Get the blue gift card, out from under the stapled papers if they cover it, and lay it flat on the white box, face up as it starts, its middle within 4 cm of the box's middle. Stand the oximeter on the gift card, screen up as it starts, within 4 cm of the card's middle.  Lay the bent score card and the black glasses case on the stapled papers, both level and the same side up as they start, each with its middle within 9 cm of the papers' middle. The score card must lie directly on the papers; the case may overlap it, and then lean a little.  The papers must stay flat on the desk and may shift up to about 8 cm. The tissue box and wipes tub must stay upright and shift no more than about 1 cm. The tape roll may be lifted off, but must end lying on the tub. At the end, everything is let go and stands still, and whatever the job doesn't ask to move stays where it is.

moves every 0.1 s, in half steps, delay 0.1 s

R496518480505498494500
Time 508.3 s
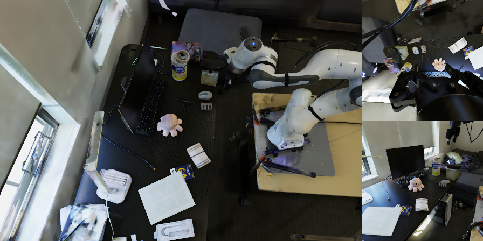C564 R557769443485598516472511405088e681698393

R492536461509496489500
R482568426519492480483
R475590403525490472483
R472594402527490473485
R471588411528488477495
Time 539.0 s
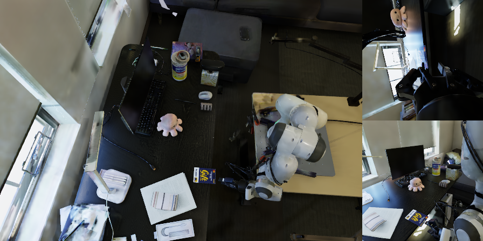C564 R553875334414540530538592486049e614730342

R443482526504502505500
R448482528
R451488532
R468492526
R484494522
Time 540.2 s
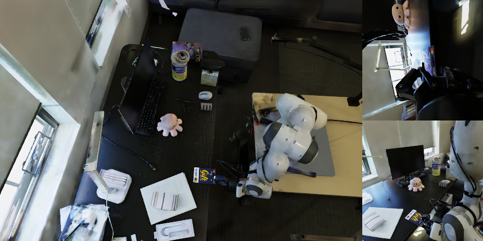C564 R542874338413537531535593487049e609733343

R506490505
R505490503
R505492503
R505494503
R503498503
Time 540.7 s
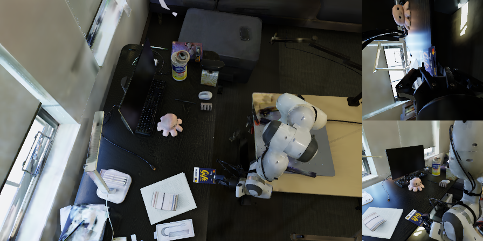C564 R542873339413538532536593488049e609732344

hold
hold
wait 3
R498484499501500502494
R498468499501500502494
R494454500501500502478
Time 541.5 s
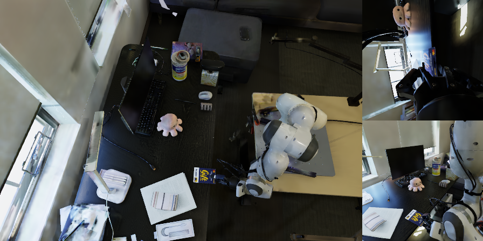C564 R542872339413538532536593487043e609730345

R490446503501500502483
R489448505500500500469
R488454510500500500479
R491466511500500500476
R495474510500500500486
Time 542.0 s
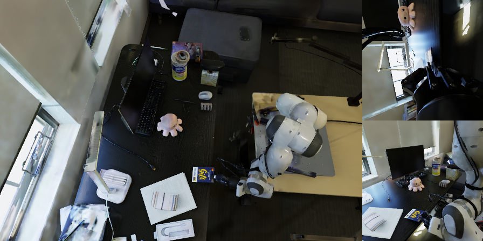C564 R541864339413537532535593487010e611725348

R496484507500500500489
R497492505499500498495
R497496503
R497498503
R497496503
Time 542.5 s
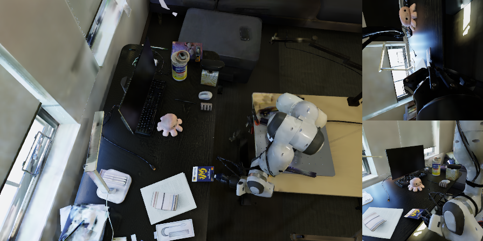C564 R541863339413537532535593487002e612723349

R495496506
R497496503
R497498503
hold
hold
hold
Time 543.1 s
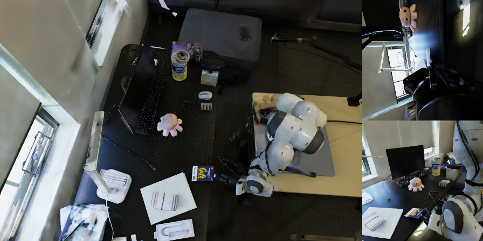C564 R540862340413538533536593487002e612722350

hold
R491478486501496502497
R485454473
R468430443501492502497
R454414418500490500497
R438432387500488500497
R426458368498488501497
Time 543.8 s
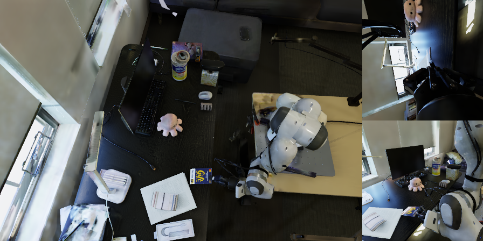C564 R535851330412537528535593489002e614719352

R419488358500488500497
R415510352500488500497
R412526349501488502497
R409534346501488502497
R408538342502488501497
